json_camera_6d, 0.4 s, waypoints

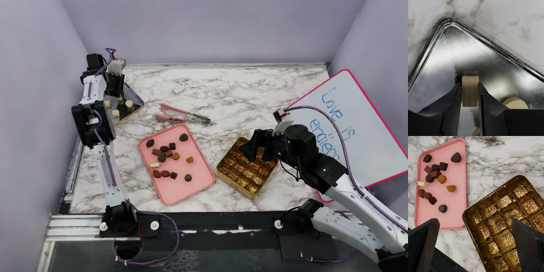R 160 30 839, -55 -38 74, 82 -11 56, 88. L -381 -194 1174, 17 -10 98, 96 24 -14, 19. Camera 953, 0 -50 -87
{"right": {"position": [0.160, 0.030, 0.839], "rotation": [0.129, -0.916, -0.379, 0.824, -0.114, 0.556], "gripper": 0.088}, "left": {"position": [-0.381, -0.194, 1.174], "rotation": [0.223, -0.965, -0.139, 0.959, 0.242, -0.144], "gripper": 0.019}}

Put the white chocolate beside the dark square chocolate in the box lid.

{"right": {"position": [0.160, 0.030, 0.839], "rotation": [0.129, -0.916, -0.380, 0.824, -0.114, 0.555], "gripper": 0.088}, "left": {"position": [-0.381, -0.195, 1.173], "rotation": [0.226, -0.963, -0.144, 0.958, 0.247, -0.147], "gripper": 0.006}}
